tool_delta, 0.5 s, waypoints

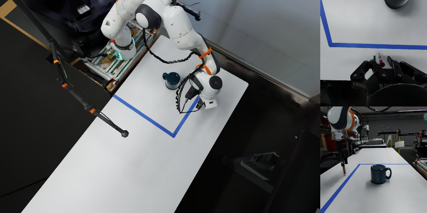R 264 1215 389, -2 100 1, 55 0 83, 48. Camera 1310, 0 96 29, 100 0 0

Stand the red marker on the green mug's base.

R487499521499498500499
